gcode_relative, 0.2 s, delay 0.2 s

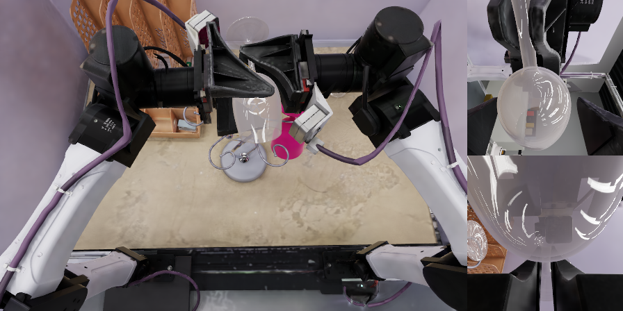R 343 9 466, -1 100 0, 3 0 100, 9. L 257 -5 470, 4 -100 -1, 1 -1 100, 89. Camera 74 32 801, 31 1 -95, -2 -100 -1

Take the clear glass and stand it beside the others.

T1 G91 G1 X4.4 Y-23.6 Z-6.7 A-0.1 B1.9 C-1.6 S0.0
T2 G91 G1 X-0.1 Y21.8 Z-1.6 A-0.3 B-1.3 C3.1 S88.8
